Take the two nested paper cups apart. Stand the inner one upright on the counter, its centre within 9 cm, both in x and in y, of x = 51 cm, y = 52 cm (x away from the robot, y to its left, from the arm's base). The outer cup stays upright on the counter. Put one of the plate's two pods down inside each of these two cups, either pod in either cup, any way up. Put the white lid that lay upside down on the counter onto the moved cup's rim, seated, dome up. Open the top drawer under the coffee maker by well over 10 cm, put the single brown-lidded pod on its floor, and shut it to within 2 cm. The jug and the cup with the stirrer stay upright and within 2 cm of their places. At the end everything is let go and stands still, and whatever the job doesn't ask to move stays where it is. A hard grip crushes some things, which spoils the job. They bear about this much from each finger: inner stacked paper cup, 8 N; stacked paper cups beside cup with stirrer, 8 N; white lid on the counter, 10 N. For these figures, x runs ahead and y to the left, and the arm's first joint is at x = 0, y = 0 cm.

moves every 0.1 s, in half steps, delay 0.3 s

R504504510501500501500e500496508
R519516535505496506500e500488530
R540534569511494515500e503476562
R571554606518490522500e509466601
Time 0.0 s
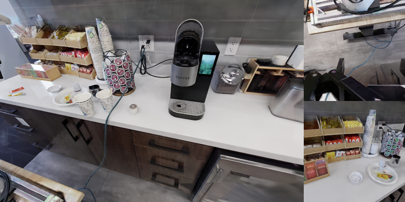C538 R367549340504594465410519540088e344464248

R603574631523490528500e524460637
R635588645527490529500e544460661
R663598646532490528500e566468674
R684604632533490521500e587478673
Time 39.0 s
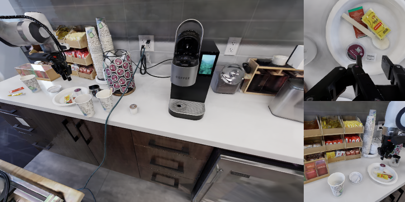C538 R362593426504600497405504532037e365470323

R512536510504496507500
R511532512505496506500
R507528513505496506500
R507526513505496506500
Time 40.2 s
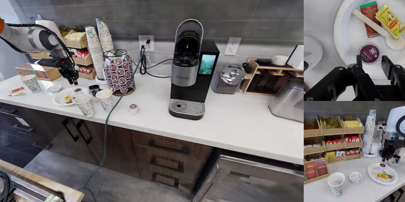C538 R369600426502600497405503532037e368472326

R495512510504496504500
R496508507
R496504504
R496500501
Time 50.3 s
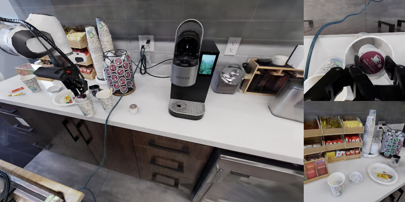C538 R405593379500600501405500530044e362458293

R503530503
R503530503
R504526504
R506520503
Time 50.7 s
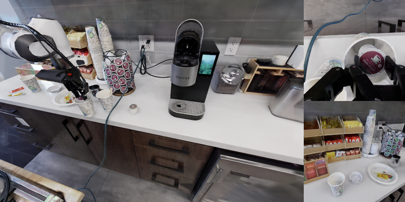C538 R405596379500600501405499530044e364459295

R506514503
R506510503
R506508503
R506508503
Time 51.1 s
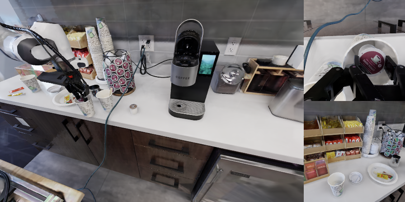C538 R405598379499600501405499530044e365459297

R506508503
R504506504
R504504504
R503500506
R503498506
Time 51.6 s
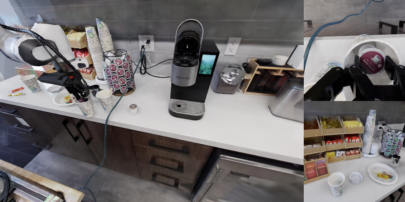C538 R405599379500600500404500530044e365459297

R501498504
hold
hold
hold
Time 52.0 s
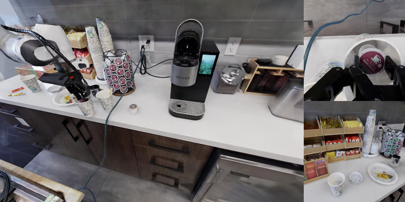C538 R406600380500600500405500530044e366459298

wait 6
R497500497499500501507
R497500497499500501507
R499500499500500500507
hold
hold
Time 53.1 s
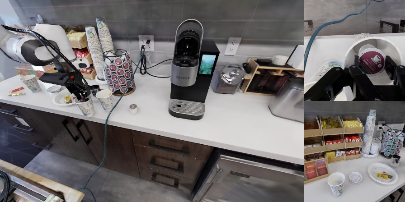C538 R406600380500600500405500530048e366459298

hold
hold
hold
hold
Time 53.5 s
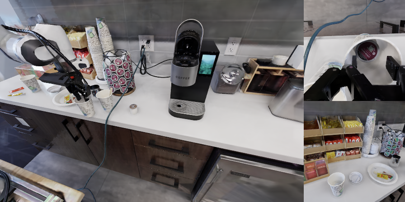C538 R406600380500600500405500530051e366459298

hold
R500454500
R500408500
R523390484504508502500
R542386469510516505500
R561424451512522508500
R573462440514524509500
